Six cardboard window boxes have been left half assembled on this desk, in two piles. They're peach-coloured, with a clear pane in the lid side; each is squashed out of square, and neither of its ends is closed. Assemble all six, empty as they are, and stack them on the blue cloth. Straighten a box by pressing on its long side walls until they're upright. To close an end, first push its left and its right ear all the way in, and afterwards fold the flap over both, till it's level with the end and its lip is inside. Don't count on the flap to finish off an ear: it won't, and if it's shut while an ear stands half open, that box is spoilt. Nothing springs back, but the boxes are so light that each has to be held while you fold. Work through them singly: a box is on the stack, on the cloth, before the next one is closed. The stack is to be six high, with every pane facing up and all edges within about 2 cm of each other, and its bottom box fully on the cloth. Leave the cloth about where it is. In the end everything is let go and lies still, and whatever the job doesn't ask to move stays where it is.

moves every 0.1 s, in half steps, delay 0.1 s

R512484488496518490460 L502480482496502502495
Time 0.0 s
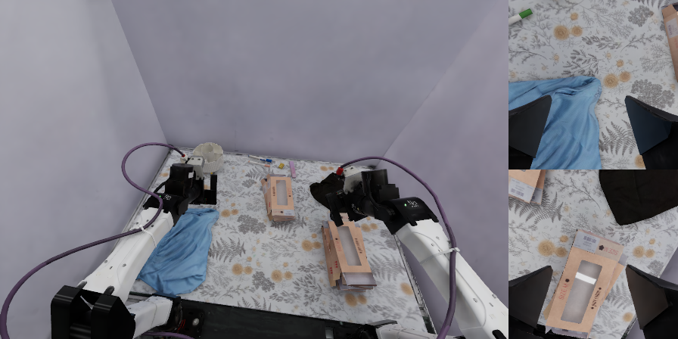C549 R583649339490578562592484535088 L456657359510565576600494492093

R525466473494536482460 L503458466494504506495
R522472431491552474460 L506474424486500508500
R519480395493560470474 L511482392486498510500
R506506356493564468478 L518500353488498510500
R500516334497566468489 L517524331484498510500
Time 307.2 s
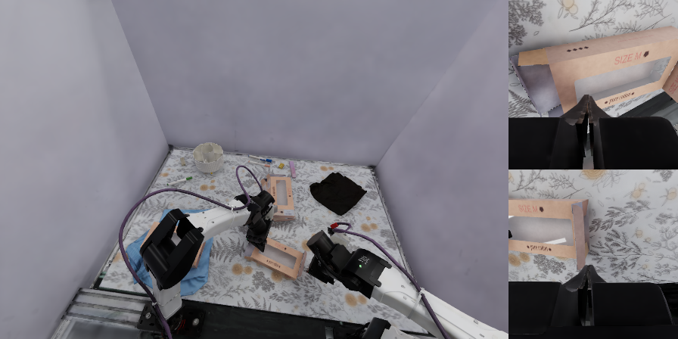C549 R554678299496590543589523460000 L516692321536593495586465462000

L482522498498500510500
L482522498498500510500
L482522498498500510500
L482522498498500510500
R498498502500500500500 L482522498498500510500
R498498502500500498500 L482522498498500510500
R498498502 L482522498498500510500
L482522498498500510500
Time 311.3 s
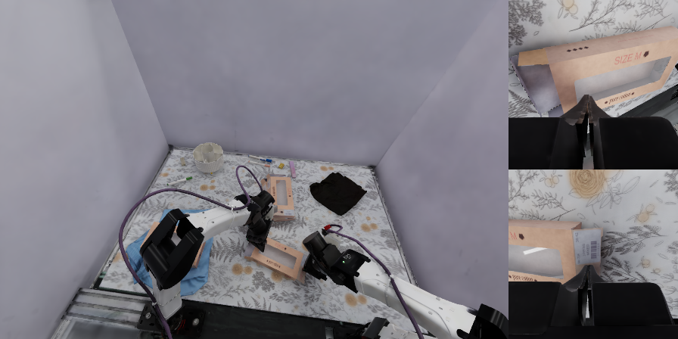C549 R554696305497591542589522459000 L516692321536593495585465462000

R457508529506498504500 L482522498498500510500
R449496533508498504500 L482522498498500510500
R467490523506498504500 L482522498498500510500
R484490510504496504500 L482522498498500510500
R514488484498498508500 L478522497496500512500
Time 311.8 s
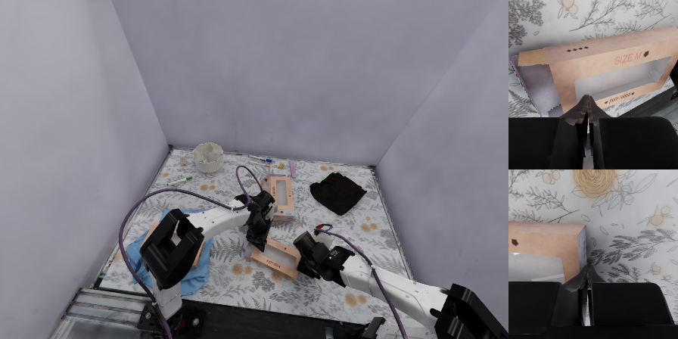C549 R552698306501591541590517460000 L516692321536593495585465462000

R547486459490498506500 L476522493494500512500
R543446467494500510500 L497494524504492508500
R533416479498500510500 L517466556514484504500
R496410502500500506500 L506446514532482491530
R468416519502500502500 L493428470551480477530
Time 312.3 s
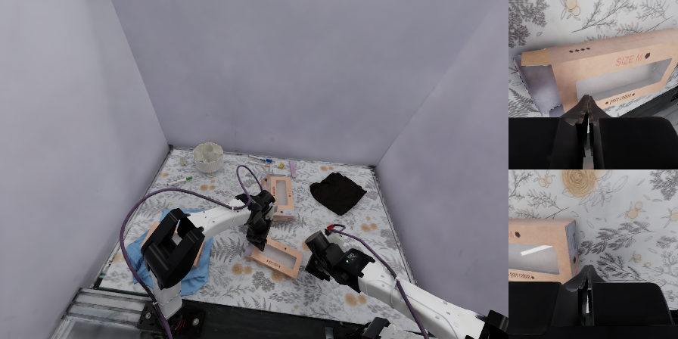C549 R555685306497590544588524458000 L515691323535594503587469463016

R410446516492484512500 L470420429535484459540
R364478506483468522500 L454416427515484452532
R404520513469472537500 L483422466505486446540
R461542525459484553500 L491444472497490450536
R503540524469496543500 L503478472493498466521
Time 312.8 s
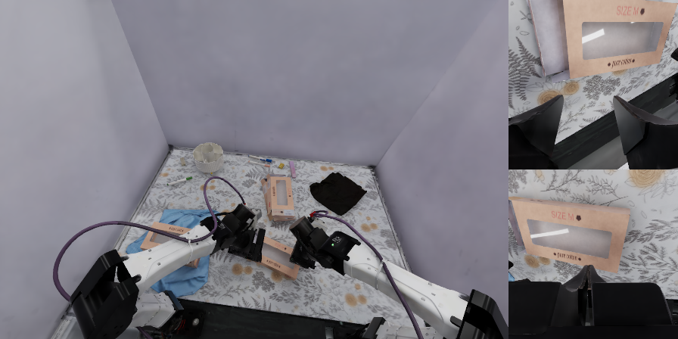C549 R541683310484593533588529463000 L504683311549585517584458466076

R504538512483496526500 L511498478493504478508
R480524487492486514500 L522494493496504482500
R474514483496484512500 L524488499498504484500
R484508488498488510500 L524482503500502486500
R490508488498490508500 L522480503500502486500
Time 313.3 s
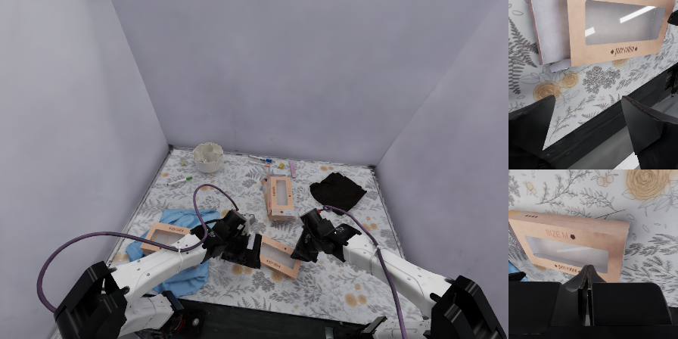C549 R543687313476593528584534458000 L503686308553583515582454466084

R494508488498490506500 L520480501498502488500
R494508488496490506500 L520482499498502488500
R494506490498492506500 L518484502498502490500
R496502494498494504500 L514484502500500492500
L510488504500500494500
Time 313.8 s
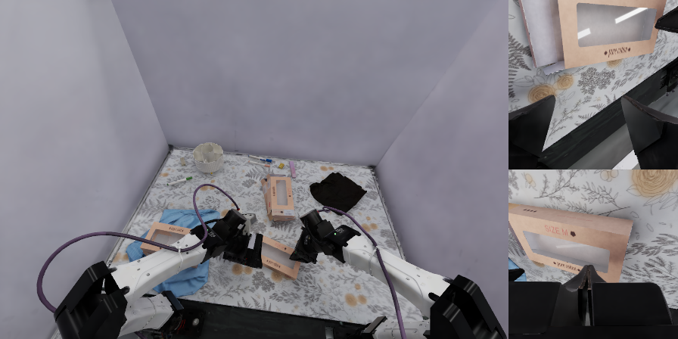C549 R542688311473593526585535462000 L505685307557581513580450466084

L506490504
L504492504
L502492506
L502494506
L502494506
L502494504
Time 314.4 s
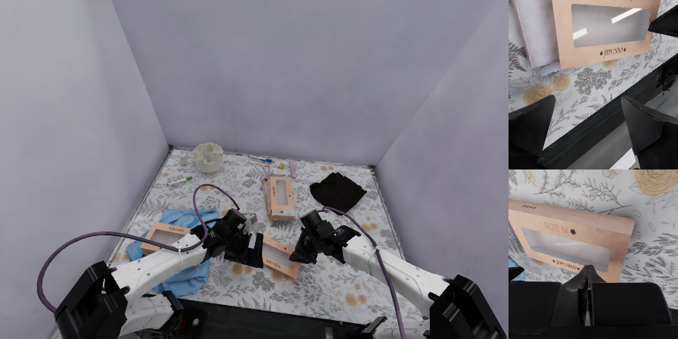C549 R542688311473593526585536462000 L506684307558581513579449466084

L502496504
hold
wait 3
R502508504500498504500 L500512502
R504516504498496506500 L504526504502500498500
R508526500496496504500 L502540504
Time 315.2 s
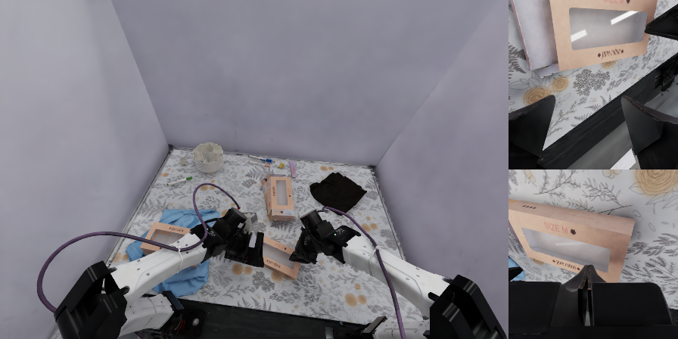C549 R542688312472592526585537462000 L506683308559580514578448466084

R512536492494496498500 L498556502500502500500
R518538484492498494500 L507544520500502502500
R521534479492498490500 L519520542502504500500
R518520482496500492500 L527506553504504498500
R513510480500500494500 L532494559506502496500
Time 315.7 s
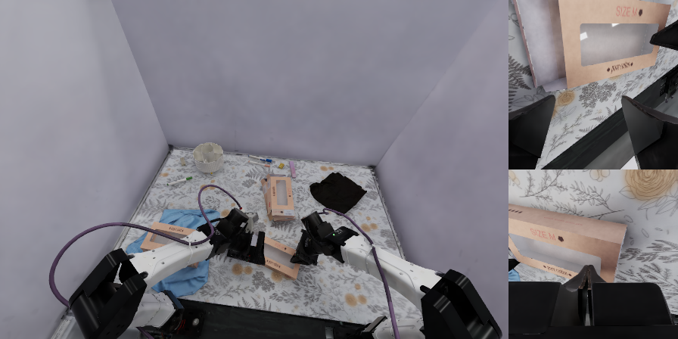C549 R543692311472593523586535462000 L509689315558580515579449467084

R517516480500500490500 L529498541506500496500
R523524479498502486500 L527504525502498500500
R523524479496504486500 L528508507502498502500
R523524479496504486500 L534506499504496504500
R523524479496504486500 L538506489504500504500
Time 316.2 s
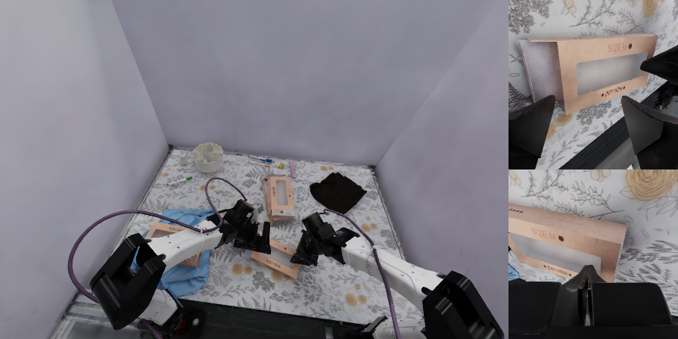C549 R543692311472593524585536462000 L515689320559579517579449466084

R523524479496502486500 L538506483
R523522479496502486500 L522508481500506504500
R523524479496502486500 L515508478498512502500
R523524479496504486500 L496494508490512500500
R521522479494502486500 L479482539486510500500
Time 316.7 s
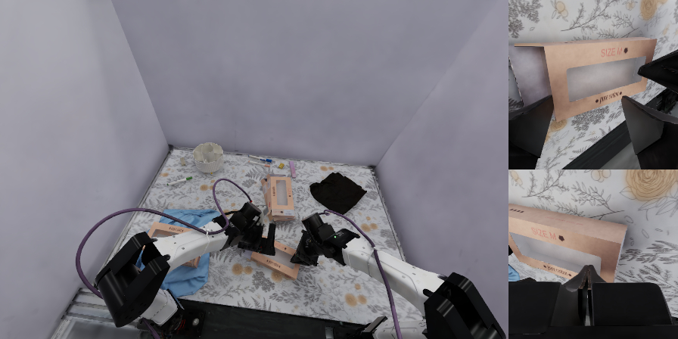C549 R543692311472592526585536463000 L516689320556581516580451465084

R522522481492502488500 L496460576488508498500
R522522481492502488500 L513446604496504496500
R522522481492502488500 L535468593496508498500
R522522481492502488500 L542498579496510500500
R522522481492502488500 L525550539492508504500
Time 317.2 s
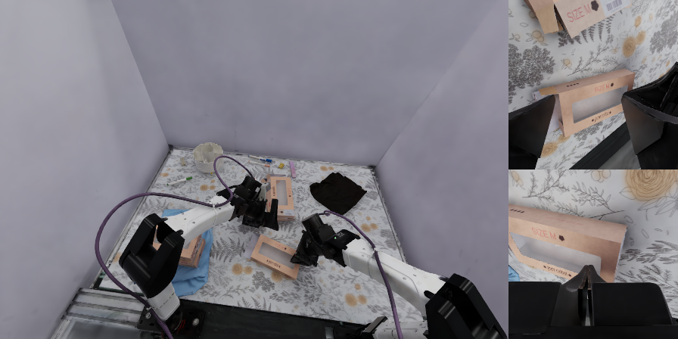C549 R543692311472592526585536463000 L523680343560578518578448465084

R522522481492502488500 L508586508490506508500
R522522481492502488500 L493572468492504506500
R522522481492502488500 L489544448
R522522481492502488500 L478526435500502504500
R522522481492502488500 L476506435504498504500
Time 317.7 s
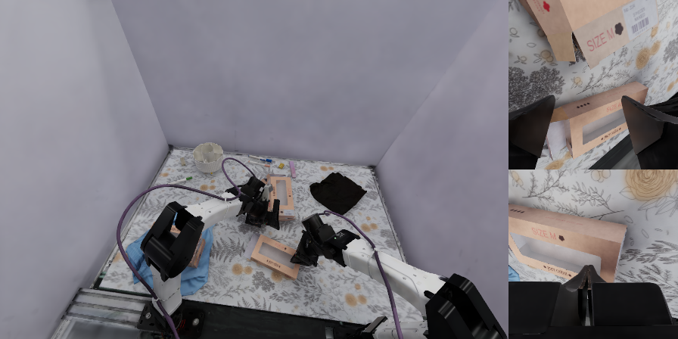C549 R543692311472592526585536463000 L521692339557581513580449468084

R522522481492502488500 L487490444508498500500
R522522481492502488500 L493490456508496500500
R522522481492502488500 L505500464
R522522481492502488500 L511508466
R522522481492502488500 L521504471500500502500
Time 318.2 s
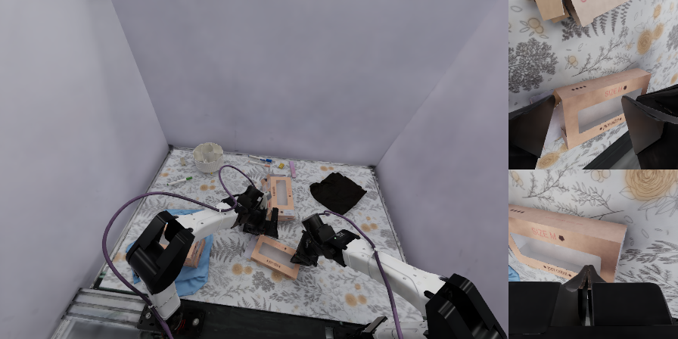C549 R543692311472592526585536462000 L521690334557580517580450467084

R522522481492502488500 L527500475502502500500
R522522481492502488500 L513504470500504500500
R522522481492502488500 L505506462498508500500
R522522481492502488500 L467502461494508508500
R522522481492502488500 L427500460492506516500
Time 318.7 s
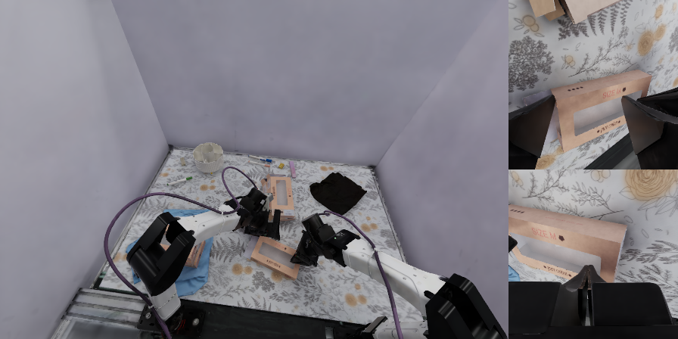C549 R543692311472592526585536462000 L521690333555581518581452467084

R522522481492502488500 L407476472507504536500
R522522481492502488500 L398452489525502553500
R522522481492502488500 L394456499536500571488
R522522481492502488500 L390462509540498581488
R522522481492502488500 L414494496532500581485
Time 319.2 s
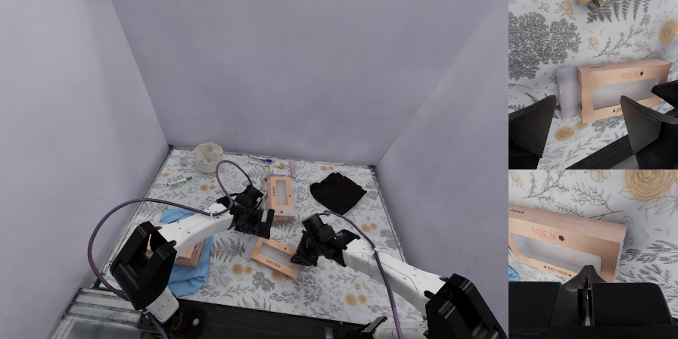C549 R543692311472592526585536462000 L508681334532589531591481462072

R522522481492500488500 L434520488522500579493
R522522481492500488500 L458538483512502562495
R522522481492500488500 L469554481503504546500
R522522481492502488500 L468546485501502530500
R522522481492500488500 L468528489501500522500
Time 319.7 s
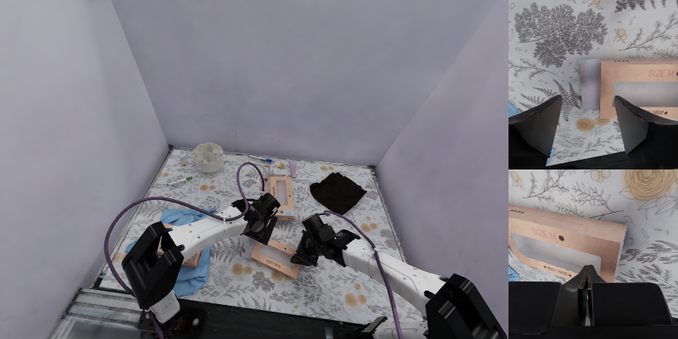C549 R543692311472592526585536462000 L506685332511592537591505459067

R522522481492500488500 L470518489500500518500
R522522481492500488500 L472518487498500516500
R522522481492500488500 L472520487498500516500
R522522481492500488500 L472520487498500514500
R522522481492500488500 L474520487498500514500
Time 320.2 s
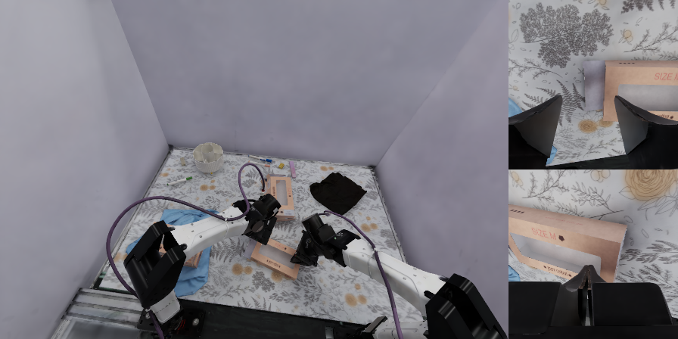C549 R543692311472592526585536462000 L505685332509592538591508460067

R522522481492502488500 L480516487496502512500
R522522481492500488500 L490506490498502506500
R522522481492500488500 L496502496
R522522481492500488500
R522522481492500488500
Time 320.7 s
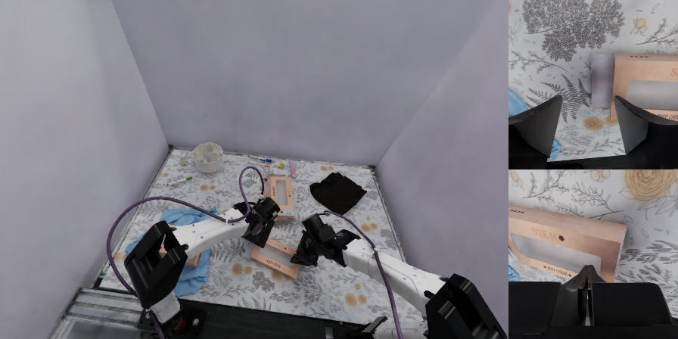C549 R543692311472592526585536462000 L502687331504593537590512459067

R522522481492500488500
R522522481492500488500
R522522481492500488500 L496504502502500504480
R522522481492502488500 L490510504504500510480
R522522481492502488500 L490524502504500510478
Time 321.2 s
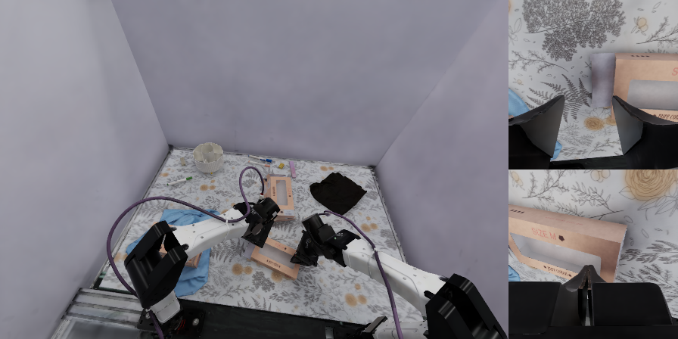C549 R543692311472592526585536462000 L501687331503593538590514459047

R522522481492500488500 L494536502504500508491
R522522481492500488500 L498542500502500504494
R522522481492500488500 L506538506
R522522481492500488500 L514532510506498496500
R522522481492500488500 L518528510506498496500
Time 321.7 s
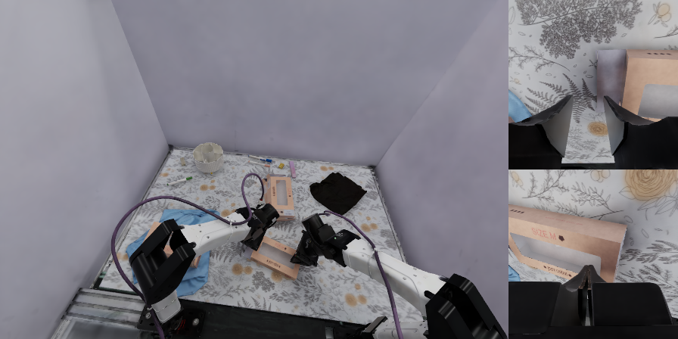C549 R543692311472592526585536462000 L499695329498593537589519459039

R522522481492500488500 L516526510506498496495
R522522481492500488500 L514524510506498496495
R522522481492500488500 L512518510506498498480
R522522481492500488500 L514512512508496500483
R522522481492500488500 L516506512508496502470
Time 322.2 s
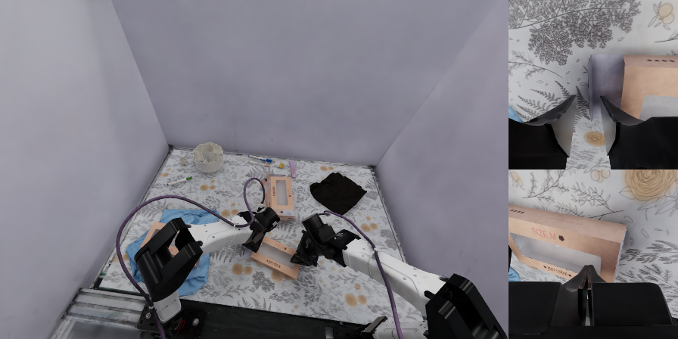C549 R543692311472592526585536462000 L500698329498593538589519458019

R522522481492500488500 L514500516508496504481
R522522481492500488500 L508498514506496506490
R522522481492500488500 L504496512504496508500
R522522481492500488500 L506490510504496508500
R522522481492500488500 L508484510504496508500
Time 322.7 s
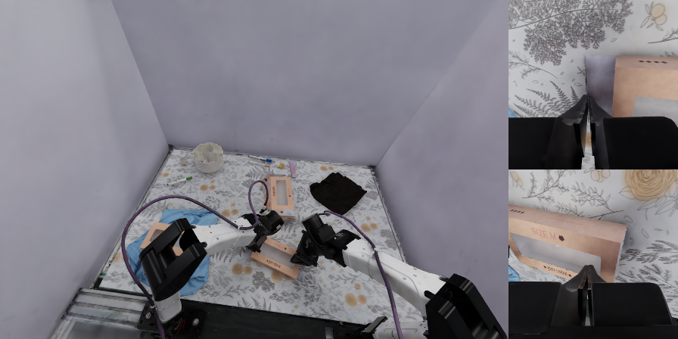C549 R543692311472592526585536462000 L501698328494592539588523459002

R522522481492500488500 L512478508506498508499
R522522481492500488500 L516472508506498506499
R522522481492500488500 L522470505506498506499
R522522481492500488500 L528472503506500504499
R522522481492500488500 L530476501504500500514
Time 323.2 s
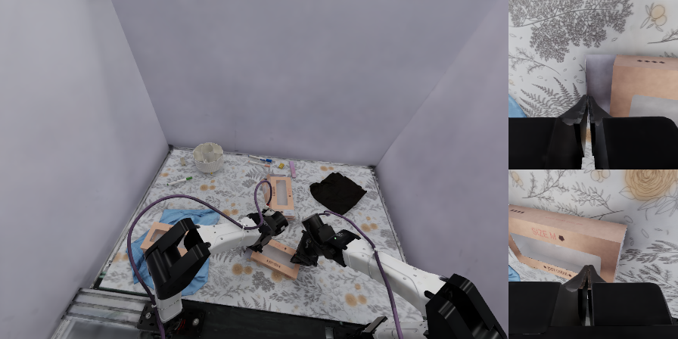C549 R543692311472592526585536462000 L502695328488590542587530460002

R522522481492500488500 L532482499500502496508
R522522481492500488500 L542472491494504484507
R522522481492500488500 L546464483487504478500
R522522481492500488500 L548444485479508463500
R522522481492500488500 L550422491475510447500
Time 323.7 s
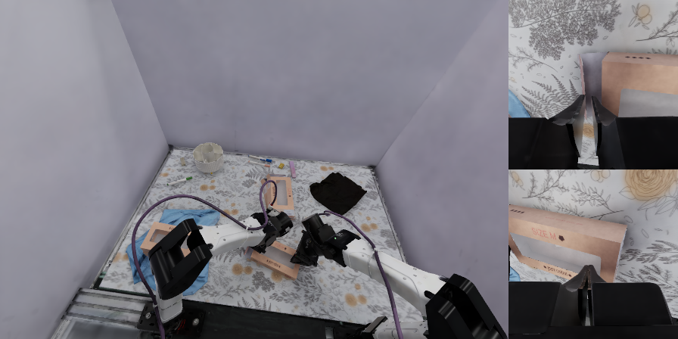C549 R543692311472592526585536462000 L505694326492592537586525456009

R522522481492500488500 L522430509480500439491
R522522481492500488500 L501442526486490434491
R522522481492500488500 L497464522493492450500
R522522481492500488500 L504484510495498468500
R522522481492500488500 L526488503497504478500
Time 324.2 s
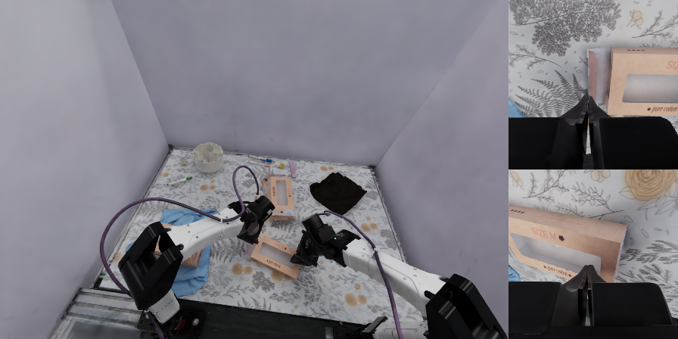C549 R543692311472592526585536462000 L501688329513595530592500461000

R522522481492500488500 L532486501500506482500
R522522481492500488500 L526484503502504486500
R522522481492500488500 L522486503502504488500
R522522481492500488500 L518486506502502490500
R522522481492500488500 L514486504502502492500
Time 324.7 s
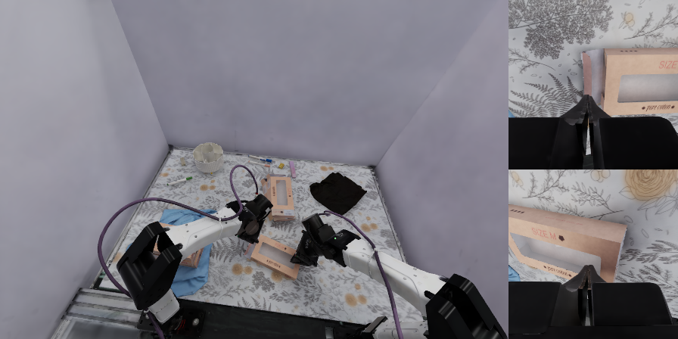C549 R543692311472592526585536462000 L504688329517594529591495460000

R522522481492500488500 L510488504504500494500
R522522481492500488500 L506488504
R522522481492500488500 L502490506
R522522481492500488500 L500494502
R522522481492500488500
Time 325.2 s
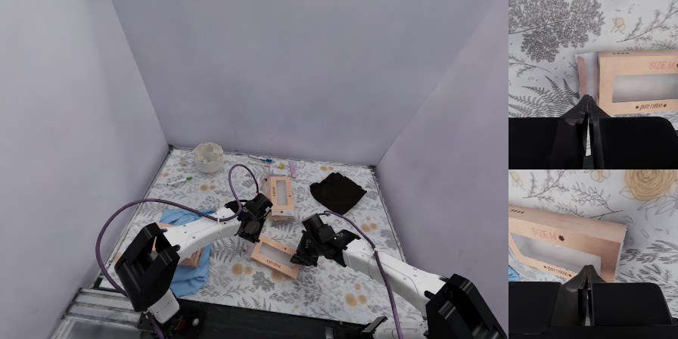C549 R543692311472592526585536462000 L505686329520593530591493459000

R522522481492500488500
R522522481492500488500
R522522481492500488500 L500498500487504474530
R522522481492500488500 L502494498477510449530
R522522481492500488500 L494498502470506437540
R522522481492500488500 L488500508472502437532
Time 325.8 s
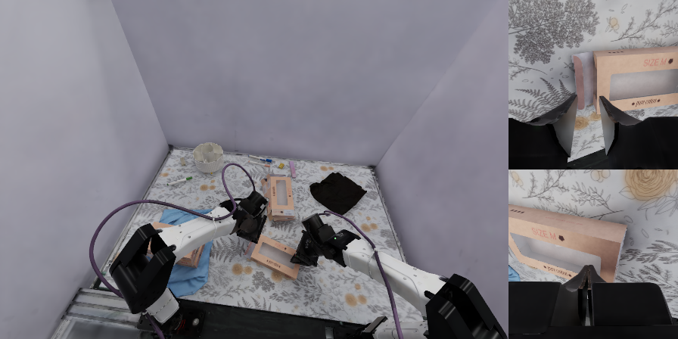C549 R543692311472592526585536462000 L503687330537590522589473463041

R522522481492500488500 L508508500475500447540
R522522481492500488500 L520514491477500455536
R522522481492500488500 L537518479483504468521
R522522481492500488500 L547524473487506478508
R522522481492500488500 L537536477490504488500
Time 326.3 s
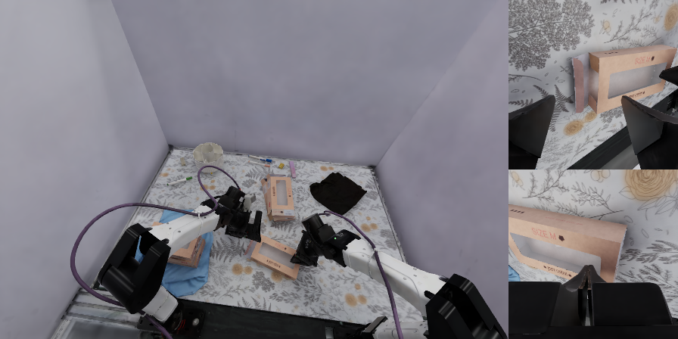C549 R543692311472592526585536462000 L505688330554582517582453467084

R522522481492500488500 L528548481490502494500
R522522481492500488500 L512554486490500498500
R522522481492500488500 L506552488490498500500
R522522481492500488500 L504532490494500498500
R522522481492500488500 L504516494496502494500
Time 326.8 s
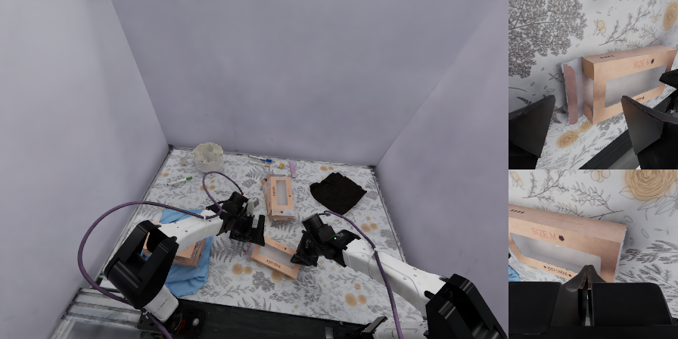C549 R543692311472592526585536462000 L508693328556581515580451466084

R522522481492500488500 L502512496496502496500
R522522481492500488500 L502514494496502496500
R522522481492500488500 L502514490494504498500
R522522481492500488500 L500514490494504498500
R522522481492500488500 L500514488492502498500
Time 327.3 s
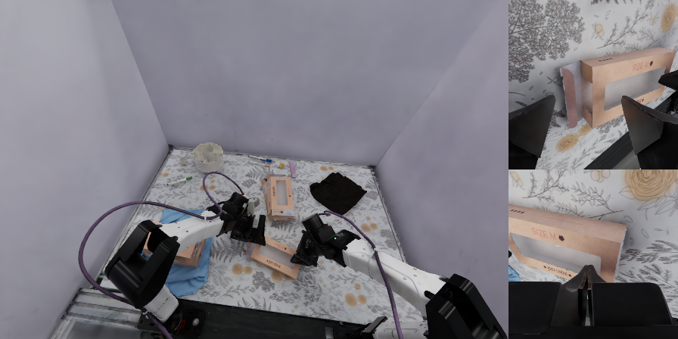C549 R543692311472592526585536462000 L508693329557580516579450465084

R522522481492500488500 L500514488492502498500
R522522481492500488500 L500514490494502500500
R522522481492500488500 L498514492
R522522481492500488500 L498512496
R522522481492500488500 L498506498
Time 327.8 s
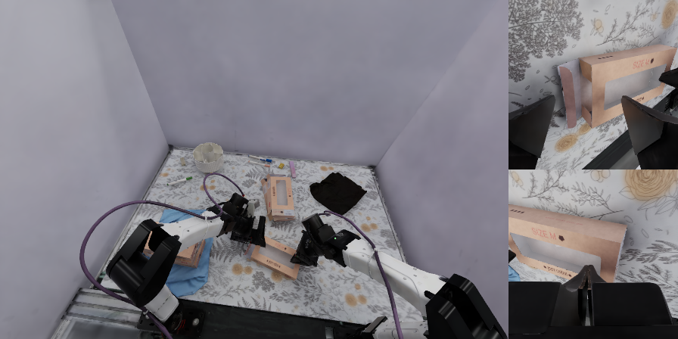C549 R543692311472592526585536462000 L509695327558581513579449466084

R522522481492500488500
R522522481492500488500
R522522481492500488500
R522522481492500488500 L502506500500498502500
R522522481492500488500 L506512498500494506500
R522522481492500488500 L512508498502494506500
R522522481492500488500 L514504500502494506500
R522522481492500488500 L514492500502496506500
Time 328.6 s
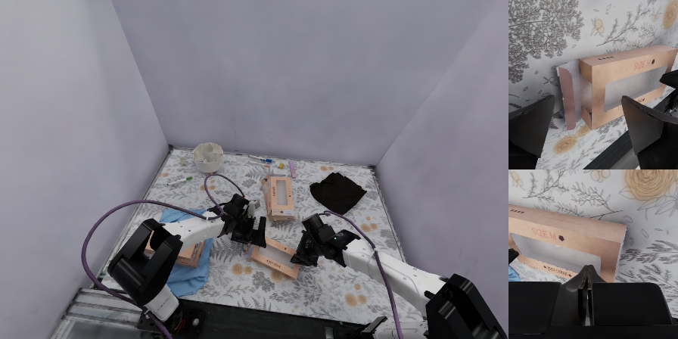C549 R543692311472592526585536462000 L510695327558581514579449466084

R522522481492500488500 L512480502500494504500
R522522481492500488500 L514472502502494504500
R522522481492500488500 L516462504502494502500
R522522481492500488500 L518458508504494502500
R522522481492500488500 L518456510506492502500
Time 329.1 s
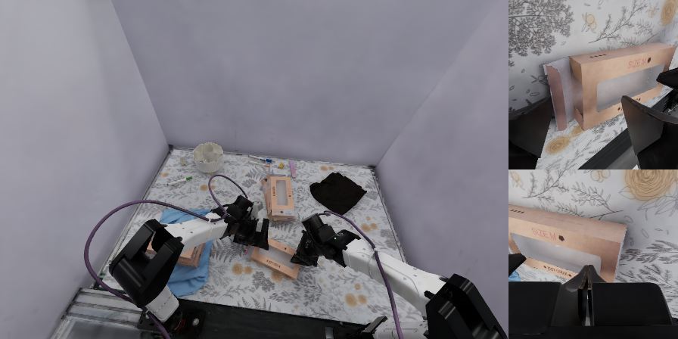C549 R543692311472592526585536462000 L512694325557582512580450467084

R522522481492500488500 L524456507506494500500
R522522481492500488500 L528454505508494500500
R522522481492500488500 L534456505508494498500
R522522481492500488500 L538460507508492498500
R522522481492500488500 L542466507510494496500
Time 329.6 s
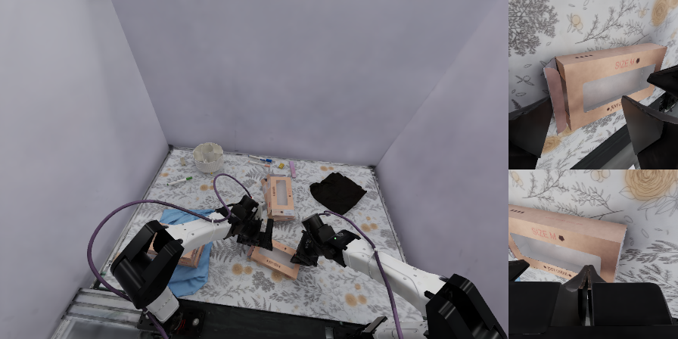C549 R543692311472592526585536462000 L516692324556582512580450466084

R522522481492500488500 L544472509510496496500
R523522477490500486500 L534474511510500494500
R525524473488500486500 L530476509508504492500
R502476506500498500500 L494482504502506492480
R479426539510498514500 L458486501496508494480
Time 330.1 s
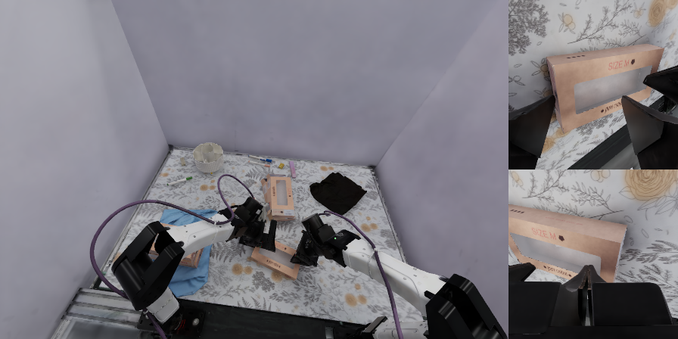C549 R544692310473593526585535462000 L516692323554583513581452466073

R520436517530508517500 L444480511496506492463
R558450496551518525500 L438472518498504494477
R589460476569524530500 L445466525504502498462
R593454479579528534500 L453464525508502500476
R541462519565518528500 L451490531512496510464
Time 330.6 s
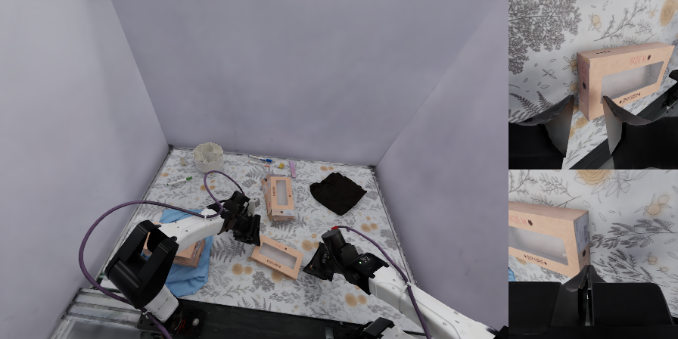C549 R560691300470581550577551462000 L506692328555582512581451467017

R503480538543508521500 L445514539517488522479
R473494547522500513500 L461514537533484533488
R469508541514500512500 L473510529549482545500
R463496541518500514500 L496506510553488545500
R457482545522500515500 L518494500555494539500
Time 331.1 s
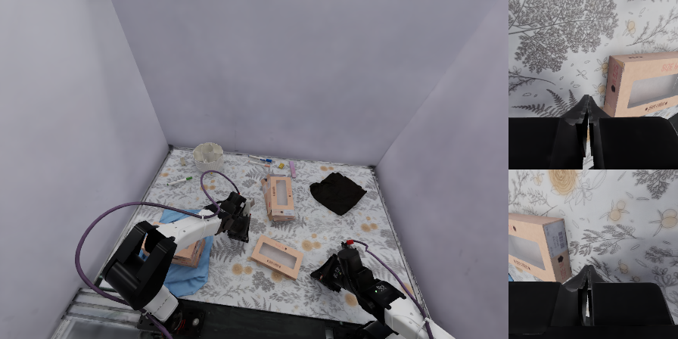C549 R561698301471579554576553462000 L501696329540588525588470463000

R455478545520498515500 L520498503539494523500
R457484541516498514500 L516510506522492513500
R465476537516498514500 L504506512512490506500
R473476529512500512500 L498504516508490504500
R481476523510500510500 L494502512506490504500
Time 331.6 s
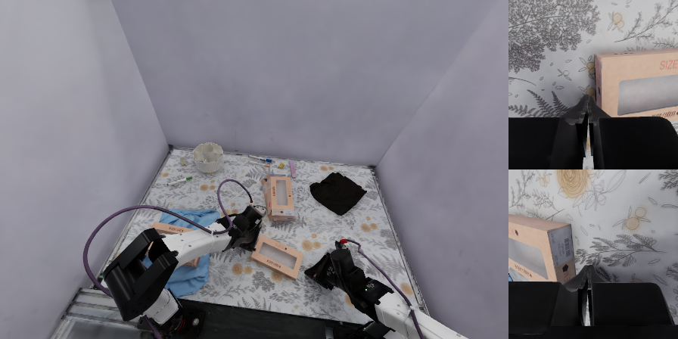C549 R557700304469577556575556465000 L506697327534587535589482457000

R483476520510500510500 L494500510506492504500
R483476520510500510500 L494500510506492504500
R483476520510498510500 L494500508504492504500
R482478518508498508500 L494500506504494502500
R484480516508498508500 L496500504
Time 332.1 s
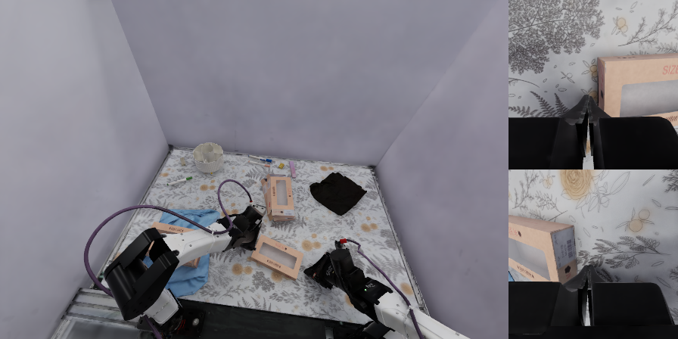C549 R557699305469575558574557465000 L505697328533587537590484459000

R486482512506498506500
R490484510504498506500
R492486506 L502496502
R492488504 L502496500
R494490504 L502496500
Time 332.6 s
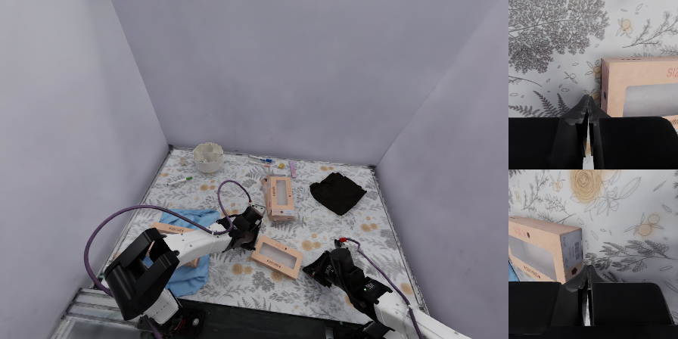C549 R555698306467574559573559467000 L505697329532587538590485460000

R496492504
R498496502
hold
hold
hold
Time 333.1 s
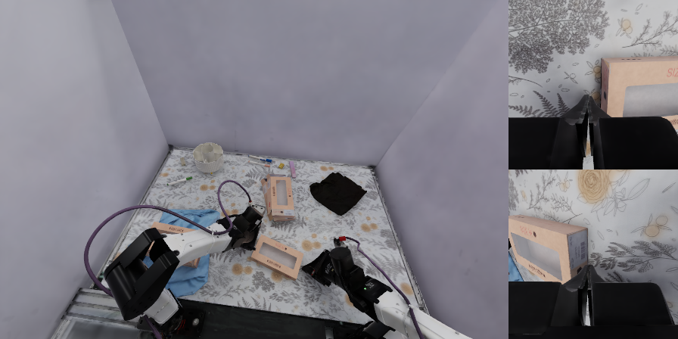C549 R554697306465573559572561467000 L506697328532587538590484460000

hold
R494500502500502500500 L526484501502502494500
R484496506502502500500 L550472501504502490500
R474484517506500504500 L558468498502504486500
R467472525510500508500 L558466502502504482500
R469462531514500512500 L548474503498504482500
R459450535516498518500 L552476497495506480500
R457448533517498520500 L556474495495506478500
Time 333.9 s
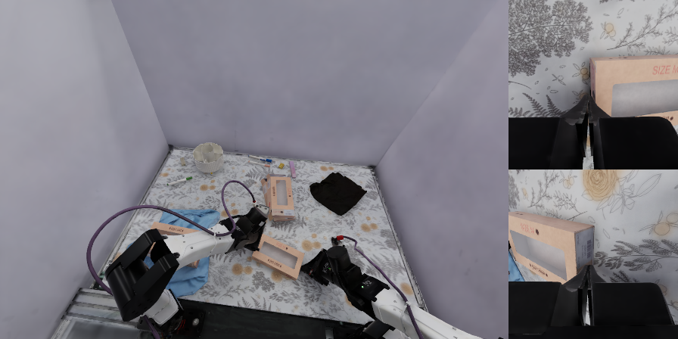C549 R553696306466574558573560467000 L509695328534586539589484458000

R453444533519496522500 L558474492493506476500
R457436531519498522500 L552468489491506478500
R457430529519498522500 L546462483491506480500
R453416529519496522500 L540446485491506480500
R451402529519496522500 L532430487491504480500
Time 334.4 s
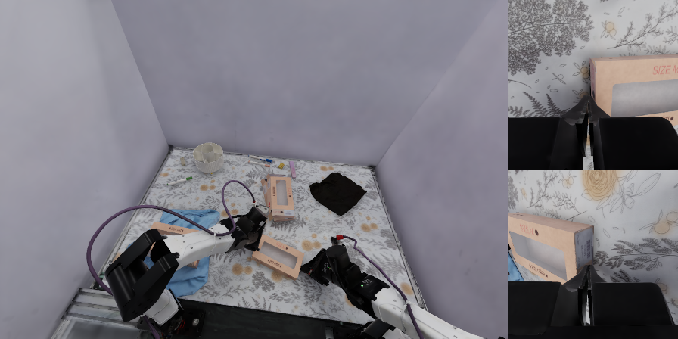C549 R552695306467575557573559466000 L508695327532587538590484459000

R449392527519494522500 L530414491493504478500
R447390525519494522500 L528404495495502476500
R447388519517492522500 L526402491495504476500
R446390515513492520500 L524402485493506476500
R444384513513492520500 L522396481493508476500
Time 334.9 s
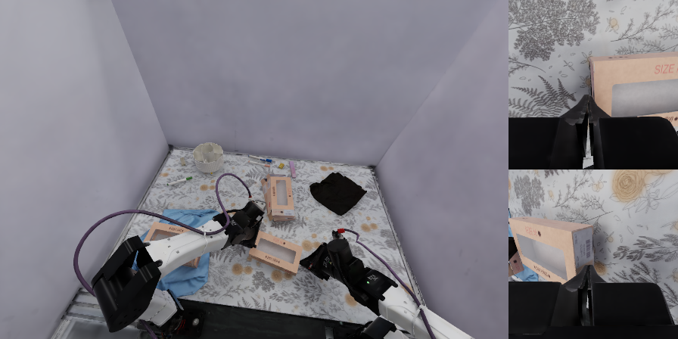C549 R549682308465573559573561469000 L503683327530587539591485462000

R444378513511494520500 L517390478493510476500
R436376514508494518500 L513384474491514476500
R430376516508496518500 L507380470491516474500
R410378518508496518500 L489382468491518474500
R392386519507496520500 L475386467491518474500
